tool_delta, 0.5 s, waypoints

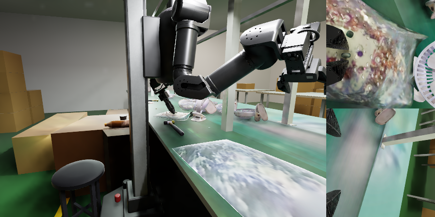R 526 54 581, 64 58 50, 62 0 -79, 92. L 76 232 1142, 51 85 -13, -25 0 -97, 19. Camera 264, 0 18 98, 100 1 0

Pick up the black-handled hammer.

L505500490500500500507
